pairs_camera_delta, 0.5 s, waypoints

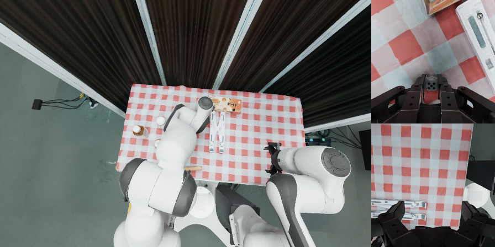R 365 163 702, -1 21 98, -3 98 -21, 85. L 88 -22 1033, -1 22 98, 82 56 -12, 17. Camera 1025, 1 -22 -98

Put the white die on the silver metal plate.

L: position x=-15 y=+1 z=-50 grip=-17
